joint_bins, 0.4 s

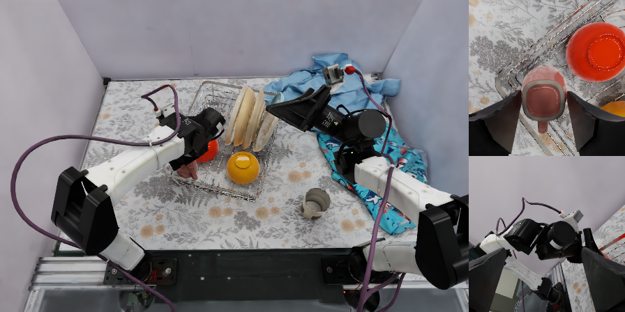R joints 18 77 43 62 -43 72, 291 -57 364, 39 86 33, 67 -2 -74, 91. L joints -37 92 75 -62 -40 -69, 299 189 147, 50 43 -75, 62 -79 -4, 56. Camera -128 22 849, 52 2 -86, 0 -100 -2

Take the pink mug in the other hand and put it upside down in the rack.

128 128 128 128 128 128 254 129 129 116 141 129 131 101
